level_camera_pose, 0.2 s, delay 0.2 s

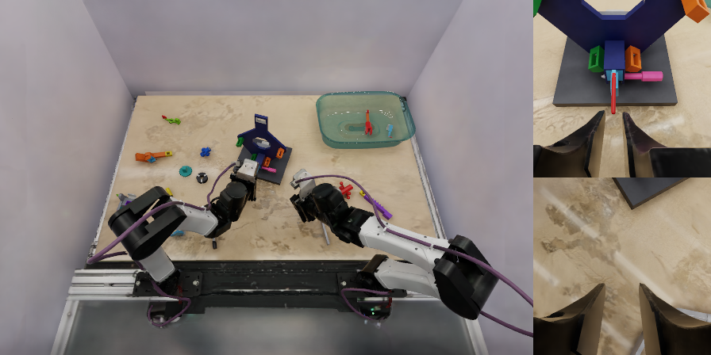R 110 870 390, -48 58 65, 76 -9 64, 37. L -48 878 484, 30 27 91, 95 0 -31, 19. Camera 954, 0 87 48, 100 0 0
R527717348452558565576491564037 L488719371530527591595500469019

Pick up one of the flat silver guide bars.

R540720337475569568593497537038 L488719371530527591595500469017
